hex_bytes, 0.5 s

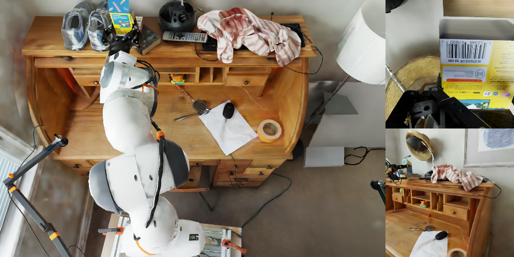R -260 664 796, 7 -22 97, -100 2 7, 75. Camera 1218, 0 89 45, 100 0 0

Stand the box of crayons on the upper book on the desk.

8CE80B82480C7E98079D8
